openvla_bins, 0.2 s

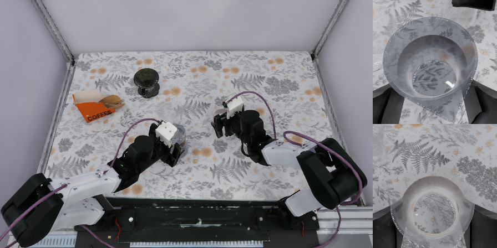R 131 -20 998, -49 -52 70, 85 -48 24, 69. L -42 65 937, 63 -44 64, 74 59 -32, 73. Camera 953, -2 -49 -87

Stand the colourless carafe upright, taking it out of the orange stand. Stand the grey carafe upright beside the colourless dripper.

128 129 130 129 128 128 148 128 132 133 127 128 128 145
